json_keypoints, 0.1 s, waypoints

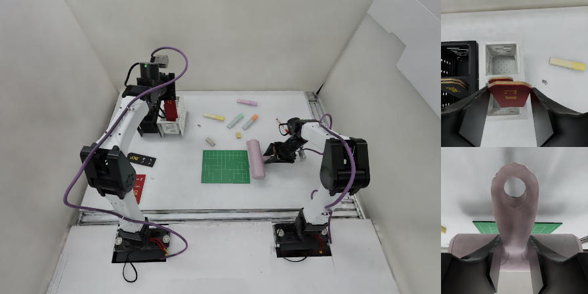R 305 -216 55, -1 34 -94, -100 -2 1, 29. L 529 209 254, 83 -10 -55, -11 -99 2, 49. Camera -110 19 852, 52 -3 -85, -4 -100 0
{"right": {"points": [306.8, -256.7, 168.3, 329.9, -215.4, 55.3, 280.5, -216.3, 55.7]}, "left": {"points": [429.4, 221.5, 320.1, 525.3, 174.9, 255.0, 533.0, 243.5, 253.9]}}

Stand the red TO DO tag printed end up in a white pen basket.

{"right": {"points": [307.6, -257.1, 168.6, 315.6, -215.7, 55.8, 295.6, -216.1, 56.0]}, "left": {"points": [437.6, 229.2, 331.1, 540.6, 192.2, 273.9, 545.5, 250.5, 274.9]}}
